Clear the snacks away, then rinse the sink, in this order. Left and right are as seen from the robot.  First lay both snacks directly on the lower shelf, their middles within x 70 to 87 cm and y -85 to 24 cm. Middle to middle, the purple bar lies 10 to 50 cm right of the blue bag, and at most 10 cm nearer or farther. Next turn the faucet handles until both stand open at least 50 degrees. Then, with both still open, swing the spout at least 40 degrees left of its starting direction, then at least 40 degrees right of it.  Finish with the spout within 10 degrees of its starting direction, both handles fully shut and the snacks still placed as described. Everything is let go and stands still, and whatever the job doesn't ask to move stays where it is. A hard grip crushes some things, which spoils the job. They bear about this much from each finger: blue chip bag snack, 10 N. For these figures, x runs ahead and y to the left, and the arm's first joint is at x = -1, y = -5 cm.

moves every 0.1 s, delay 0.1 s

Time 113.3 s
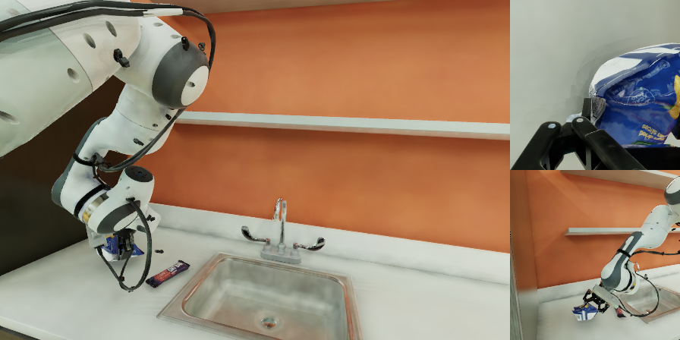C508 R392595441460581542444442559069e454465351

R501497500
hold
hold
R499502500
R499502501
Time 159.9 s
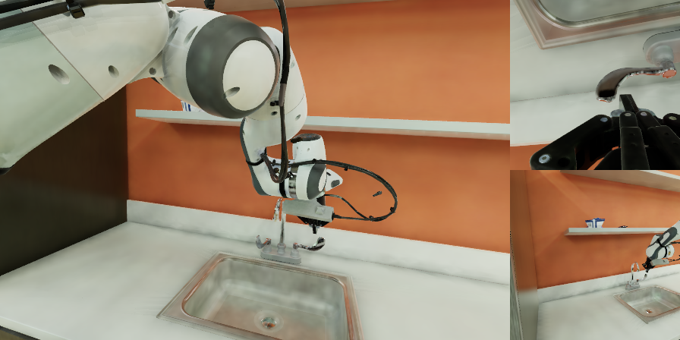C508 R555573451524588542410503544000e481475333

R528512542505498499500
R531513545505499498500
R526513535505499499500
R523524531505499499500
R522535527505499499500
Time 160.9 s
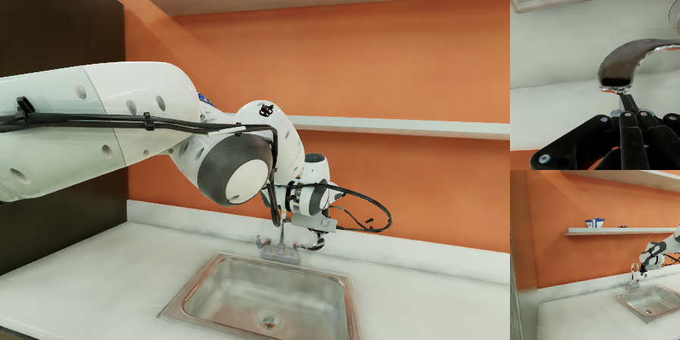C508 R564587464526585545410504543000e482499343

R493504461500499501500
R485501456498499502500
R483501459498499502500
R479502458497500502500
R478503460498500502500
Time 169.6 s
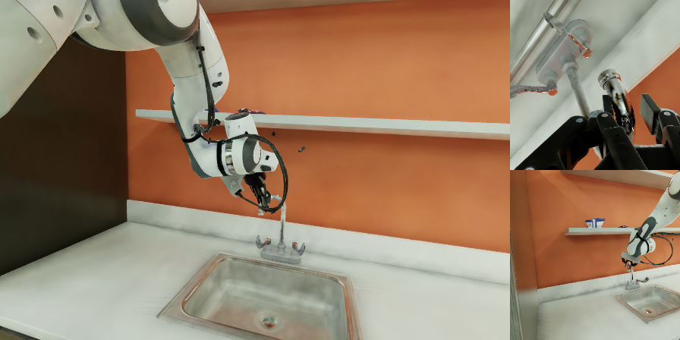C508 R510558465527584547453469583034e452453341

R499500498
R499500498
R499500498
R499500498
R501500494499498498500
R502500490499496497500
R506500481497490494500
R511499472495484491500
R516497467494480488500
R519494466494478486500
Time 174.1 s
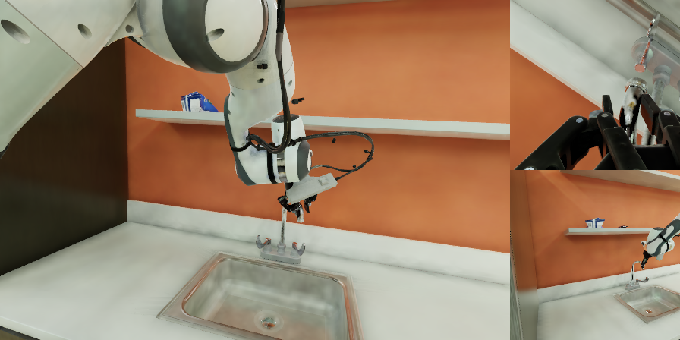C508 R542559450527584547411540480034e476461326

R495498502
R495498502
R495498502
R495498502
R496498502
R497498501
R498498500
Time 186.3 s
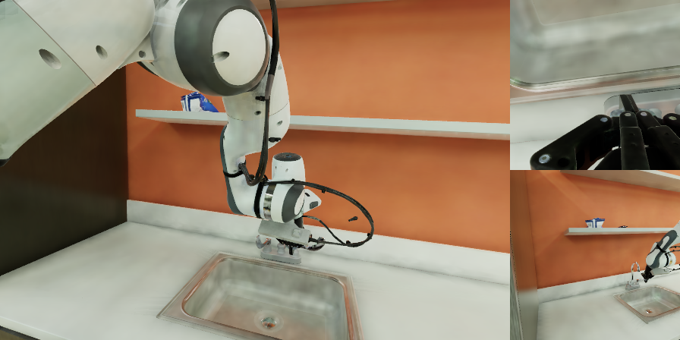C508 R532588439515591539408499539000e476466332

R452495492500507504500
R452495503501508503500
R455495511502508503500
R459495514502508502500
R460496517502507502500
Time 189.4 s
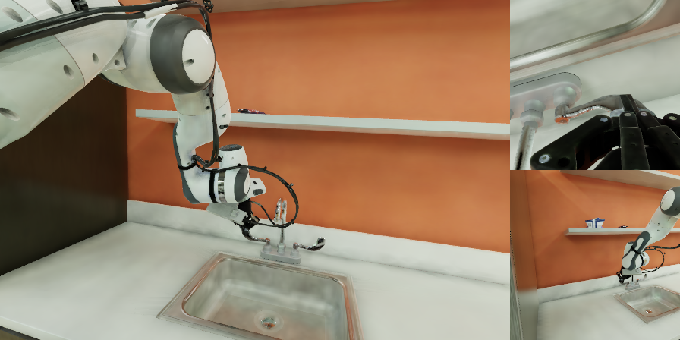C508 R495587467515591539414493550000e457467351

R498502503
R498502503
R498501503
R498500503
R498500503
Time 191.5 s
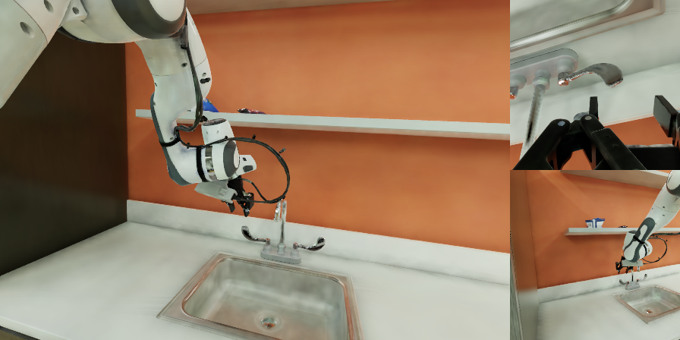C508 R489563461523586545414496551067e446450340

R492468462499501496521
R494477464498501496512
R496488467497500497500
R498495470497500498500
R499499472497500499500
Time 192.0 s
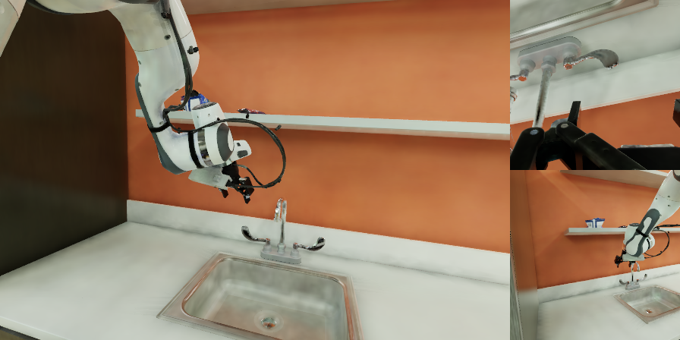C508 R487554458526585546414498552088e441443335

R500501474497500499500
R500500475497500499500
R500499476497500499500
R500499478
R499501481
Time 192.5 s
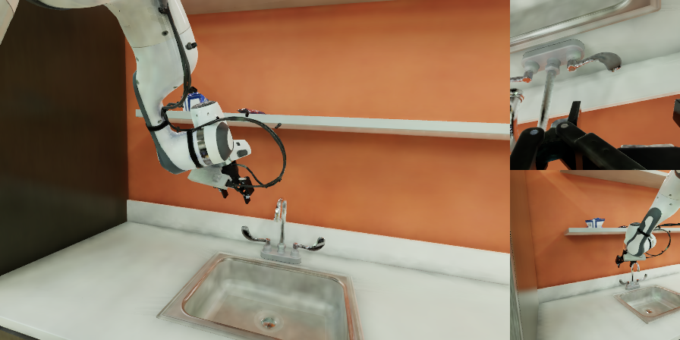C508 R488553455526585546414499552088e441442333

R498503486
R499504492
R500503498
R500502502
R500501504
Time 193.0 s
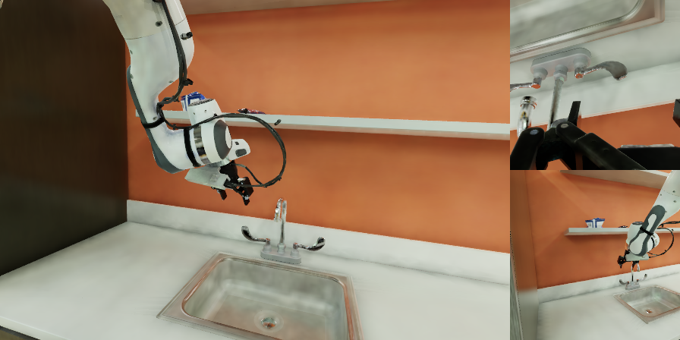C508 R487553450527586544414500552088e440440330

R500501504
R500501504
R500501504
R501501504
R501501504
R502501504
R502501504
R501501503
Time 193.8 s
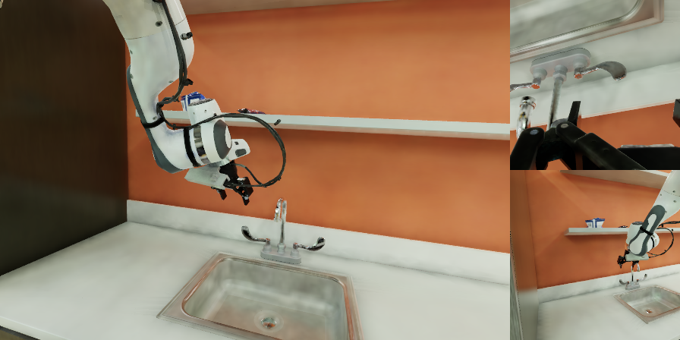C508 R487553450526586544414500552088e440440330

R501502503
R500502502
hold
hold
hold
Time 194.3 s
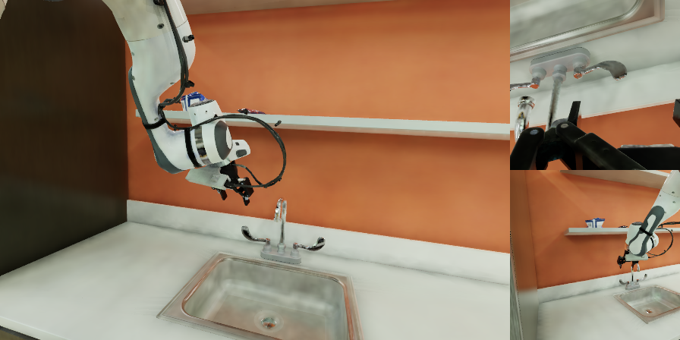C508 R487554451526586544414500552088e440441331

hold
hold
hold
hold
hold
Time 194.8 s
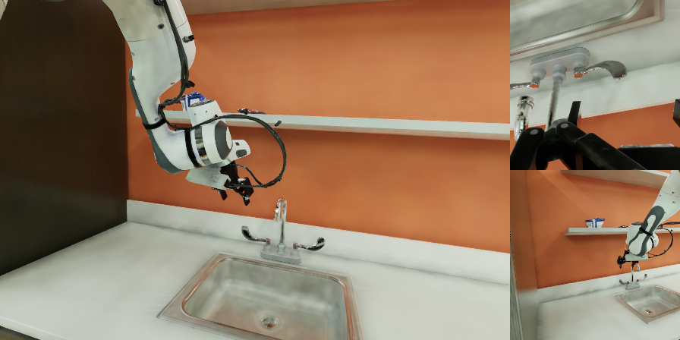C508 R487554451526586544414500552088e440441331

hold
hold
hold
hold
hold
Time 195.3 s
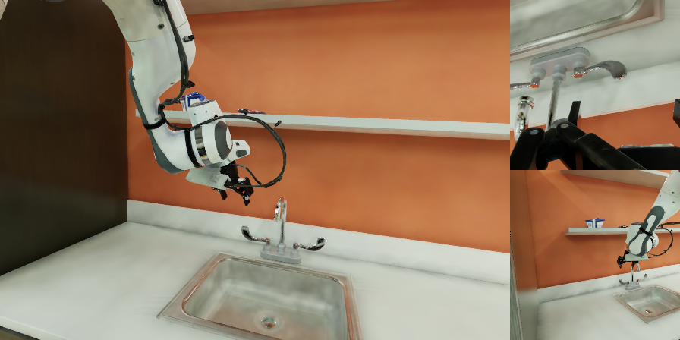C508 R487554451526586544414500552088e440441331

hold
hold
hold
hold
hold
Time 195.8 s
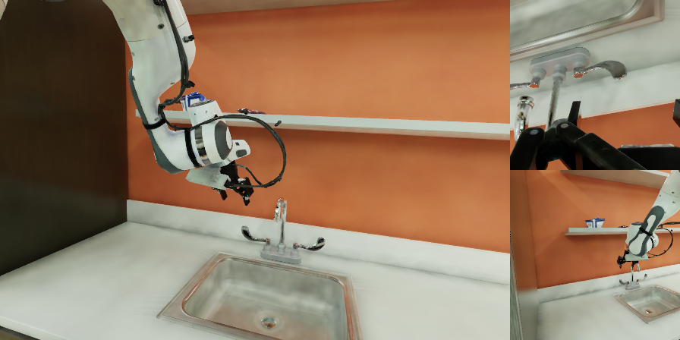C508 R487554451526586544414500552088e440441331

done
